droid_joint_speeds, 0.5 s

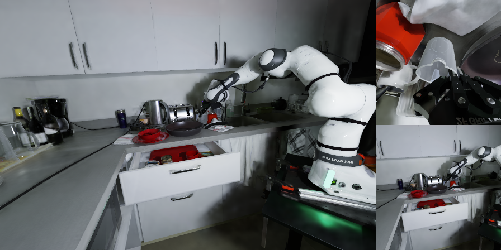R joints -37 45 25 -83 -16 157 -15, 815 -243 103, 55 -3 -84, -5 100 -8, 7. Camera 85 759 338, 64 -73 -24, -76 -65 -7

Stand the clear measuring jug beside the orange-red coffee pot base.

[0.02, 0.06, -0.02, 0.02, -0.01, 0.03, 0.00, 1.00]
